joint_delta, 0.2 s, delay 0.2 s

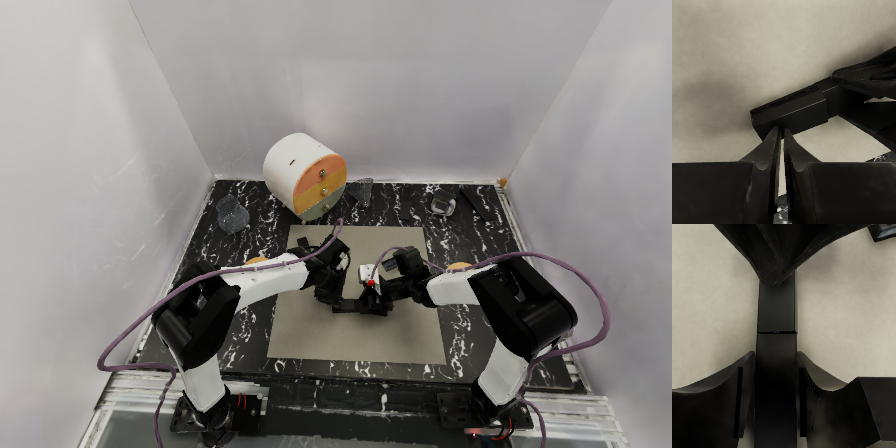R joints 26 103 40 13 -53 -45, 259 -45 24, -1 88 -47, 100 2 0, 34. L joints -42 106 67 -29 6 -29, 261 21 39, 21 -32 -92, -27 -93 26, 0. Camera -81 8 817, 62 2 -78, -1 -100 -3

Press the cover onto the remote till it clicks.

R500500500500500500484 L498520489529485493500
